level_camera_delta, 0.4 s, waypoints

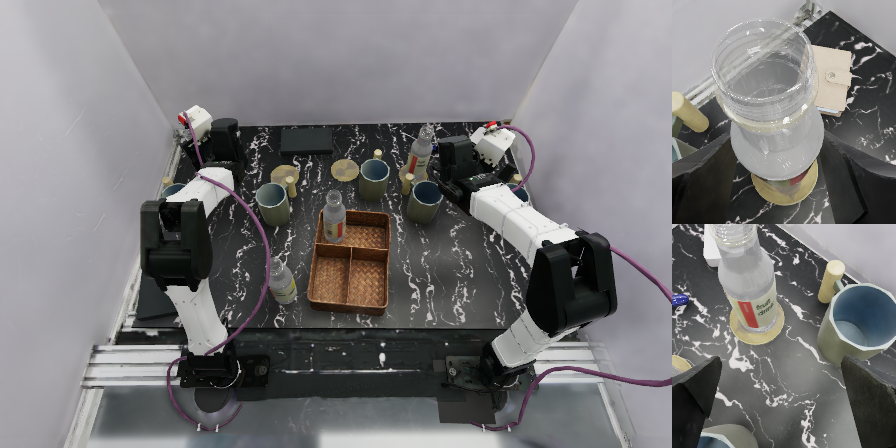R 355 672 540, 68 35 65, 69 -1 -72, 90. L -365 698 629, -73 29 62, 65 0 76, 59. Camera 853, -1 86 50, 100 1 0

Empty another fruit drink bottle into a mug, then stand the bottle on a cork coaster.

R500500500500500500501 L500504498500496503459
